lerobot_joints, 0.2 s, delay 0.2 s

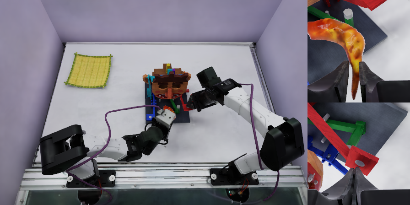R joints 26 83 64 -49 0 97, 287 -123 126, 32 17 -93, -88 -30 -36, 0. L joints -72 83 30 36 -35 -10, 207 -26 118, 79 -56 -26, -58 -81 1, 14. Camera -164 54 954, 49 -2 -87, -2 -100 1
{"right_j1.pos": 25.9, "right_j2.pos": 83.3, "right_j3.pos": 64.4, "right_j4.pos": -48.8, "right_j5.pos": -0.1, "right_j6.pos": 96.6, "right_grip.pos": 0, "left_j1.pos": -71.9, "left_j2.pos": 82.6, "left_j3.pos": 29.6, "left_j4.pos": 36.0, "left_j5.pos": -34.9, "left_j6.pos": -9.7, "left_grip.pos": 17}

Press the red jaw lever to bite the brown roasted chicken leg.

{"right_j1.pos": 26.9, "right_j2.pos": 81.4, "right_j3.pos": 60.7, "right_j4.pos": -45.6, "right_j5.pos": 0.6, "right_j6.pos": 97.3, "right_grip.pos": 0, "left_j1.pos": -71.9, "left_j2.pos": 82.6, "left_j3.pos": 29.6, "left_j4.pos": 36.0, "left_j5.pos": -34.9, "left_j6.pos": -9.7, "left_grip.pos": 0}
